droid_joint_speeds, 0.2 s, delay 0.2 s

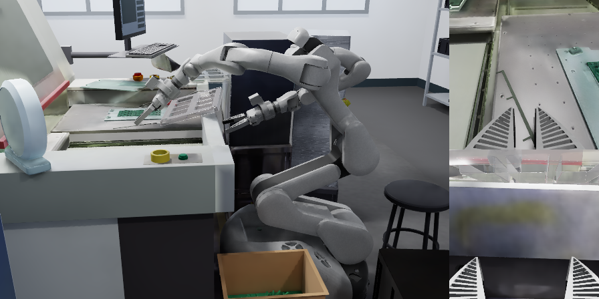R joints -141 4 8 -159 5 1 7, 291 -259 -34, 94 1 -35, 2 -100 3, 119. L joints -54 -16 117 -57 -156 7 57, 694 -198 23, 72 -6 -70, -8 -100 0, 28. Camera 501 1786 599, -9 -93 -34, -100 10 0

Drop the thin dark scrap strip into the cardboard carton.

[0.00, 0.00, 0.00, 0.00, 0.00, 0.00, 0.00, 0.01, 0.01, 0.00, 0.00, -0.01, 0.01, -0.02, 0.00, 0.77]
